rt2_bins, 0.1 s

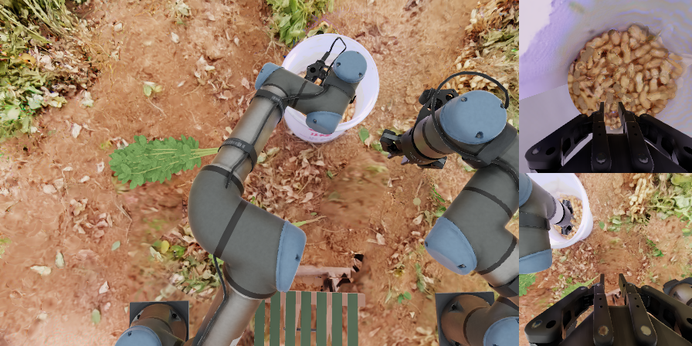R 418 -159 445, -1 0 -100, -45 -89 0, 26. L 633 -73 112, -1 0 -100, 80 -61 -1, 26. Camera 270 158 1304, 14 -2 -99, -3 -100 1

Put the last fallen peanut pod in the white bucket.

0 128 128 128 128 128 128 179 128 128 150 128 128 128 180
